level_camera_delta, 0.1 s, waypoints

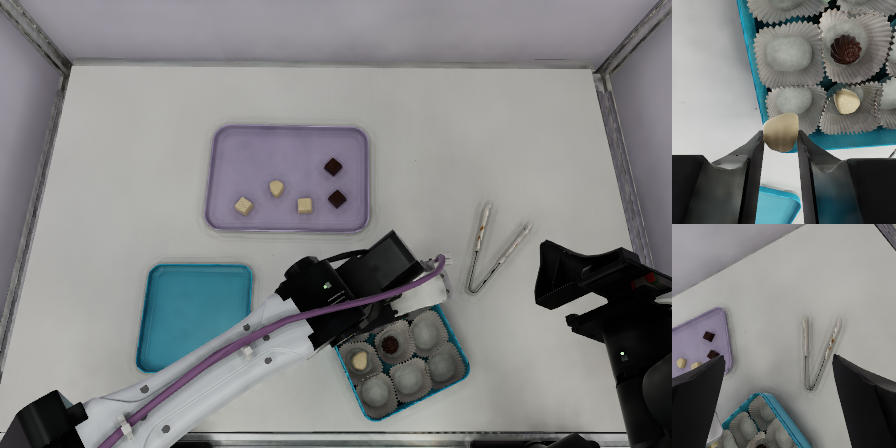R 277 466 110, 14 33 93, 90 35 -26, 86. L 30 662 83, 31 94 12, 29 3 -96, 24. Camera 760, 0 95 32, 100 0 0

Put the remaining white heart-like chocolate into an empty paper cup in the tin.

R500500500 L518482457506495497483
